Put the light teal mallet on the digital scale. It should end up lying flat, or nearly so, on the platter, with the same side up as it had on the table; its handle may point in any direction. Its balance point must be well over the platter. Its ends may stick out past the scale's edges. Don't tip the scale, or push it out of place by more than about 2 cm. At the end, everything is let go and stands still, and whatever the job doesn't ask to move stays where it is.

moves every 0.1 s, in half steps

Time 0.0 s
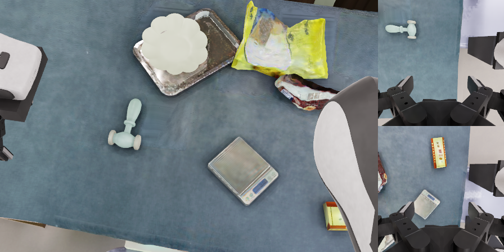C566 R560642295499600498485498401085e543557178 L435644311498600497484497401085e419557197

L508508511500490500500
L516516519500482500500
L534534541500462500494
L551552558500448500494
L570578581498426498491
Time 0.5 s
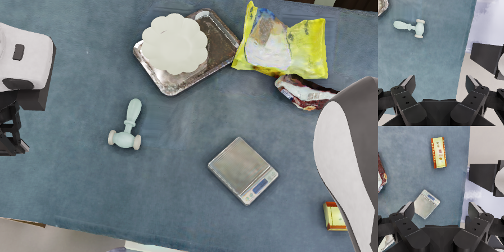C566 R560642295499600498485498401085e543557178 L439647316499600500502500400078e421555201

L581596599496412499495
L585612609496402499491
L588620614495398497494
L585630613495396497491
L585634609495394495494
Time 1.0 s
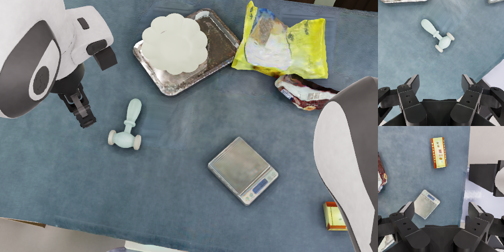C566 R560642295499600498485498401085e543557178 L453664332499600502558502419065e428549227

L575632598495402495495
L567628589495408497500
L552614576496422499500
L542604565496432501500
L534588553498444500500
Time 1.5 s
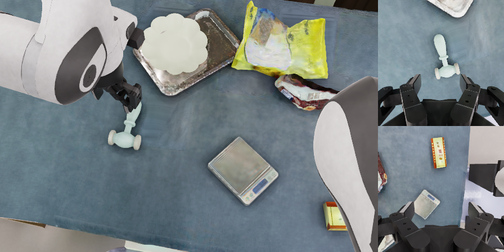C566 R560642295499600498485498401085e543557178 L463684344500600500591500458062e431552254

L528574544498452500500
L523558535500464500500
L519548527500474500500
L514536522500482502500
L511528516500486502500
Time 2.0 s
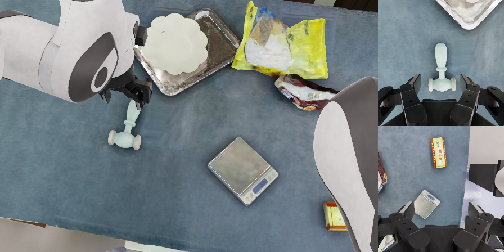C566 R560642295499600498485498401085e543557178 L466692348501600499597499476062e432556264

L506520513500492502500
L504516511
L502514510
L502514510
L502514510
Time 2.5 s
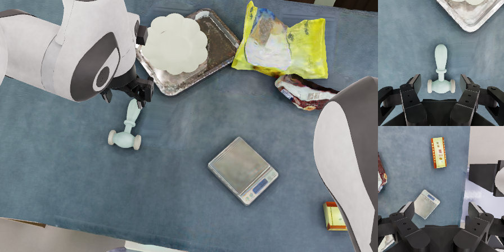C566 R560642295499600498485498401085e543557178 L467692349500600499598500479062e432556265

L503514508
L503512506
L503506504
hold
hold
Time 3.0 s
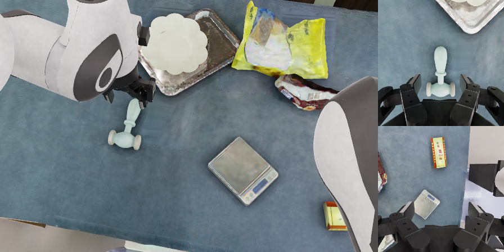C566 R560642295499600498485498401085e543557178 L467695350500600499598500479062e432557267

L498496500
L498496498
L497498496
L497498496
L497498496
L497498496
L497498496
L497498496
L497498496
L497498496
L497498496
L497498496
L497498496
L499498496
L500498498
L500496498
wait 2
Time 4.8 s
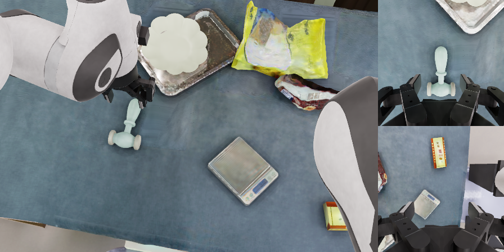C566 R560642295499600498485498401085e543557178 L467694350500600500598500479062e432557267

hold
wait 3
L503522508
L505542515
L505566517
L508582519
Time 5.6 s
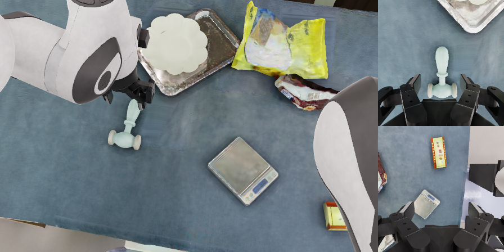C566 R560642295499600498485498401085e543557178 L466697350499600500598501478062e432558269

L509586519
L511572518
L512560520
L512548522
L510542523
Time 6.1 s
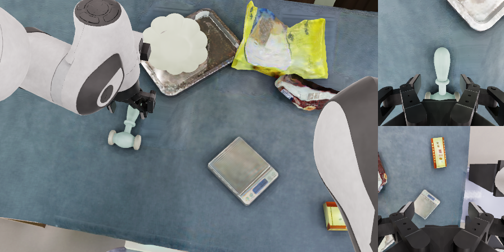C566 R560642295499600498485498401085e543557178 L466707350500600499598500478062e433562276

L510540521
L510534521
L509534519
L509534519
L509532519
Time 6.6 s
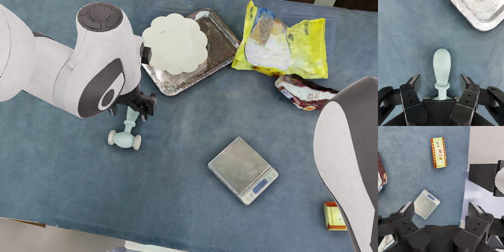C566 R560642295499600498485498401085e543557178 L466710350500600499598500478062e434564278

L509530519
L509528519
L509524519
L509522519
L509520519502496500460
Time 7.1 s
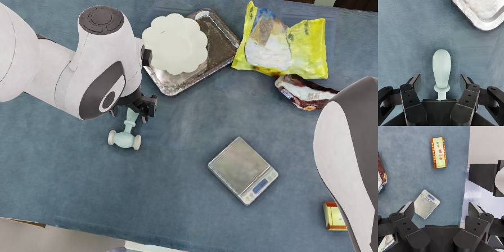C566 R560642295499600498485498401085e543557178 L467712350500600499598500478060e434565280

L509518519502496500460
L509518519502498500460
L508516519502498500460
L507516515500498500460
L504512511500498498469
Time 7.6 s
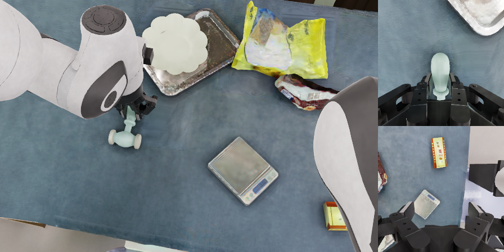C566 R560642295499600498485498401085e543557178 L467713352500600500598500479026e435566281

L503510506500498498474
L503510504500498498474
L502510502498500500474
L502510502
L500510500
L500510500
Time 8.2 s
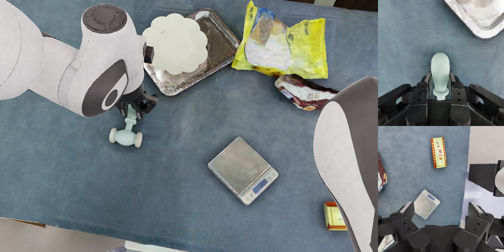C566 R560642295499600498485498401085e543557178 L468713353500600501598500479026e435566280

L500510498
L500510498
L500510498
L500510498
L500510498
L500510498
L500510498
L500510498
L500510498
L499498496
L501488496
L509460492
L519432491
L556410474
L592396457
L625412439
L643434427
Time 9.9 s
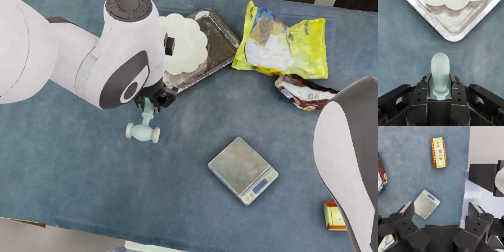C566 R560642295499600498485498401085e543557178 L481702350500600502598501478026e438562275

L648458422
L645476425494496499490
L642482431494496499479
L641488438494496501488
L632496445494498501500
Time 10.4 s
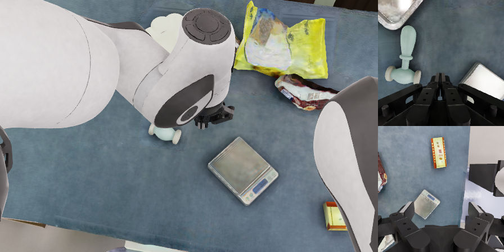C566 R560642295499600498485498401085e543557178 L510699338501600502598499479002e446562271

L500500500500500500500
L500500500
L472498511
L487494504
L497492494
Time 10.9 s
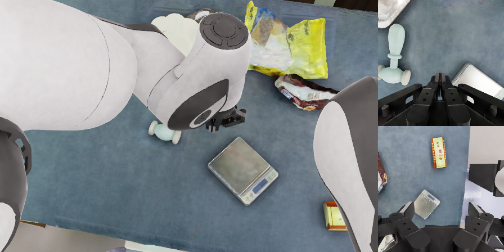C566 R560642295499600498485498401085e543557178 L513700337500600502598500480002e449563272

L499492494
L499492494
L483492497500506498540
L467490498500510498540
L433490502498516498540
L403488505498520498540
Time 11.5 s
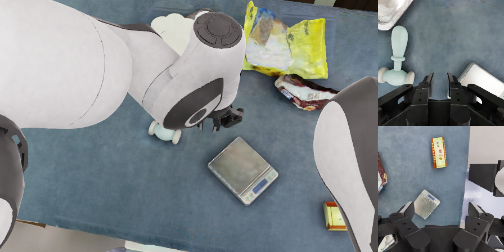C566 R560642295499600498485498401085e543557178 L509700339500600502597500476026e447563272

L387488504498522498540
L384488501498522498540
L401490494498520498540
L419492488498518498537
L443494486497514496528
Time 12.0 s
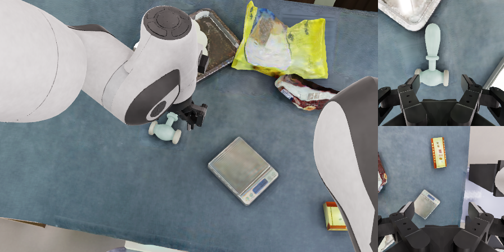C566 R560642295499600498485498401085e543557178 L491702342499600501593501464070e441561272

L457494486497512496519
L471492487497508496510
L479490487
L486488488
L490486488
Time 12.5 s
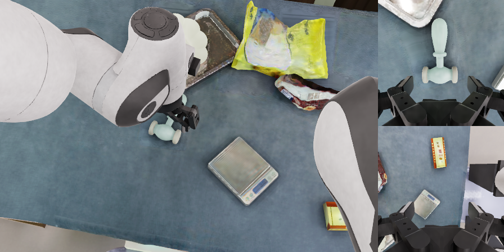C566 R560642295499600498485498401085e543557178 L488703341499600500592501461085e440561271

L492486487
L492486487
L490486490
L493490493
L497494494
